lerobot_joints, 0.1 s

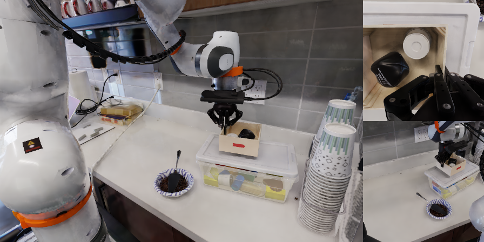R joints -13 9 7 -127 -1 136 -22, 550 -32 191, 0 0 -100, -32 95 -1, 5. Camera -51 -382 540, 67 63 -40, 66 -75 -7
{"j1.pos": -12.6, "j2.pos": 9.5, "j3.pos": 6.9, "j4.pos": -126.6, "j5.pos": -1.5, "j6.pos": 136.2, "j7.pos": -22.2, "grip.pos": 5}

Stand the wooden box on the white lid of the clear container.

{"j1.pos": -12.5, "j2.pos": 9.8, "j3.pos": 6.9, "j4.pos": -126.4, "j5.pos": -1.5, "j6.pos": 136.2, "j7.pos": -22.0, "grip.pos": 0}
